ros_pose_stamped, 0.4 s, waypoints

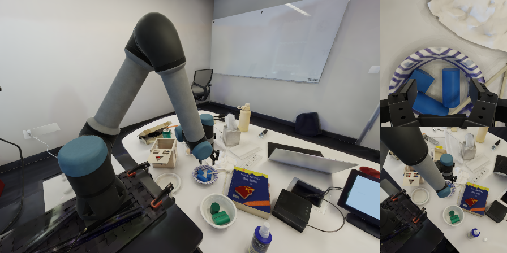R 509 -62 92, 9 1 -100, 54 -84 5, 59. Camera -24 -466 663, 63 63 -45, 70 -71 -2
pose: {position: {x: 0.5092, y: -0.0618, z: 0.0924}, orientation: {x: 0.958, y: 0.284, z: 0.045, w: 0.010}}
gripper: {position: 0.0591}

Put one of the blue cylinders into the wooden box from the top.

pose: {position: {x: 0.5090, y: -0.0725, z: 0.0862}, orientation: {x: 0.958, y: 0.282, z: 0.046, w: 0.011}}
gripper: {position: 0.0589}
